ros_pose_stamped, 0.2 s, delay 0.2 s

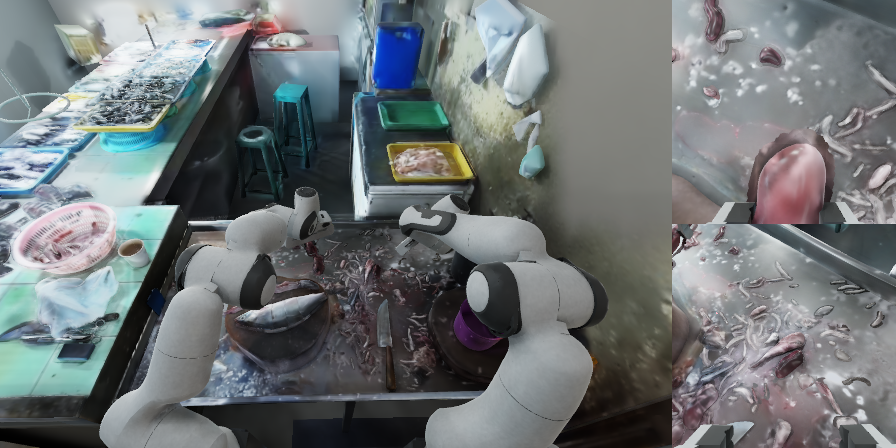R 630 -257 258, 16 36 -92, 72 -68 -14, 52. L 688 118 169, 1 2 -100, 45 -89 -1, 30. Camera -86 -12 1129, 68 2 -73, 4 -100 1
right_pose: {position: {x: 0.6302, y: -0.2567, z: 0.2582}, orientation: {x: -0.904, y: -0.378, z: -0.143, w: 0.137}}
right_gripper: {position: 0.0523}
left_pose: {position: {x: 0.6878, y: 0.1178, z: 0.1687}, orientation: {x: -0.973, y: -0.233, z: -0.005, w: 0.007}}
left_gripper: {position: 0.0300}

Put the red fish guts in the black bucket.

right_pose: {position: {x: 0.6150, y: -0.1921, z: 0.2561}, orientation: {x: -0.897, y: -0.386, z: -0.176, w: 0.126}}
right_gripper: {position: 0.0549}
left_pose: {position: {x: 0.6740, y: 0.1042, z: 0.1750}, orientation: {x: -0.943, y: -0.332, z: 0.001, w: 0.003}}
left_gripper: {position: 0.0286}
